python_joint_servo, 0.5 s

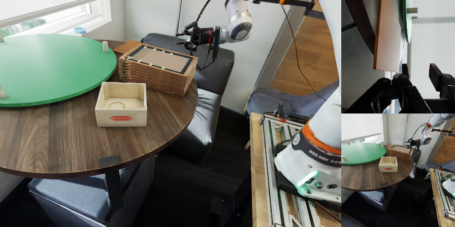R joints -31 47 -32 -99 104 84 -48, 564 -410 72, 86 48 -17, 16 5 98, 36. Camera 295 485 391, 21 -74 -65, -93 -36 12
arm.servo_j([-0.536, 0.818, -0.567, -1.736, 1.817, 1.464, -0.833])
arm.gripper.move(0.036)

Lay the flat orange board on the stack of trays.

arm.servo_j([-0.693, 1.126, -0.427, -1.431, 1.967, 1.375, -0.886])
